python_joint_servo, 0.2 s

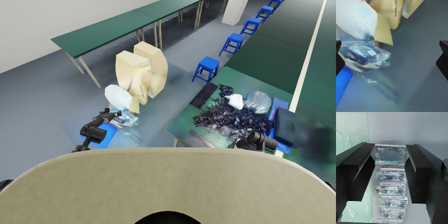R joints -102 90 119 -97 6 87 101, 327 -437 32, -1 1 -100, -77 64 1, 28. L joints -81 -91 104 -100 20 45 -20, 608 416 186, 75 2 -66, 1 -100 -3, 78. Torso joints 309. Base. Camera 120 0 936, 54 0 -84, 0 -100 0
right.servo_j([-1.786, 1.571, 2.075, -1.700, 0.111, 1.525, 1.768])
right.gripper.move(0.028)
left.servo_j([-1.413, -1.583, 1.817, -1.751, 0.341, 0.784, -0.354])
left.gripper.move(0.078)
torso.move(0.309)
base.move(0.000, 0.000, 0.000)

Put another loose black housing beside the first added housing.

right.servo_j([-1.837, 1.545, 2.080, -1.727, 0.154, 1.521, 1.771])
right.gripper.move(0.023)
base.move(0.000, 0.000, -0.005)
